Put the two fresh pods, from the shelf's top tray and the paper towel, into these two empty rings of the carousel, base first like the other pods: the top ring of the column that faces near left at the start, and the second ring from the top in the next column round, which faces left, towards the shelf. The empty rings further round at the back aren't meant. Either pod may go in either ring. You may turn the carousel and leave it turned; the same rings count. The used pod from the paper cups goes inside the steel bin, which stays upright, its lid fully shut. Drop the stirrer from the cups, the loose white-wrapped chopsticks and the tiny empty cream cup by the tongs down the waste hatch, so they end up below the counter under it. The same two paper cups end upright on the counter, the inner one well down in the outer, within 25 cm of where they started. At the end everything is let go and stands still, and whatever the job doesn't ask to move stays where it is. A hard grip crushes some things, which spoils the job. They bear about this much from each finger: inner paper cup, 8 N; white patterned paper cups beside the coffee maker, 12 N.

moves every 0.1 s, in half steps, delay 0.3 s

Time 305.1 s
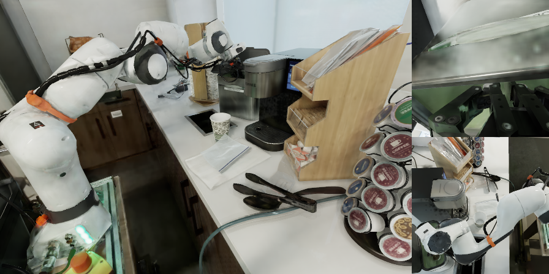C529 R545578514547588506455518587010e441524414

R486478491e486448484
R487480489501500498500
R487478489
R486478491501500498497
R486480491501500498514
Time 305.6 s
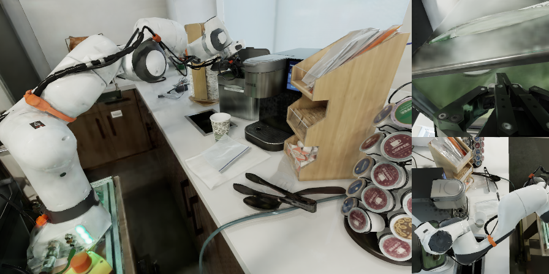C529 R544575515548588508455517588003e441521414

R486480491501498496500
R484478490
R485480488501500498491
R485484488501500498486
R487490489498500499490
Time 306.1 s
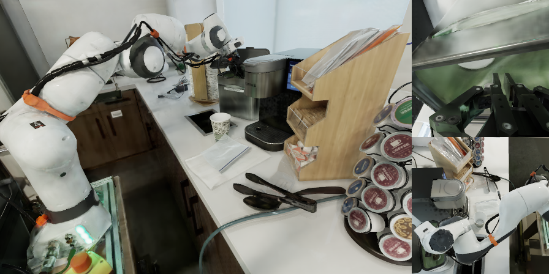C529 R544572515549587509455516588015e440519413

R488496487
R488498487
R488498487
R488496487
R487500489
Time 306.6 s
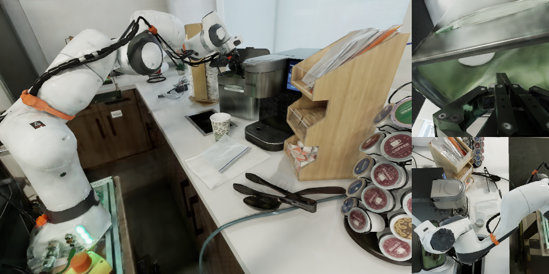C529 R544570515550586510455515588003e439516413

R489508490
R491518490
R495522492
R499520496
R500512500
